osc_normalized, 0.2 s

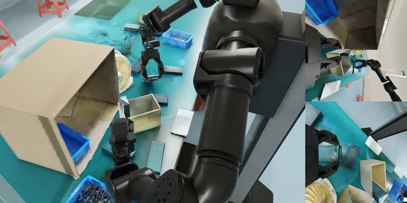R 376 -230 88, -30 33 -90, 75 66 -1, 66. L 351 171 173, 47 -85 -24, -88 -48 0, 30. Camera 7 705 872, 27 -67 -69, -93 -38 0

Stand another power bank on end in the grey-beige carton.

[0.024, 0.005, 0.059, 0.130, 0.106, -0.154, -0.01, 0.000, 0.000, 0.000, 0.000, 0.000, 0.000, 0.36]
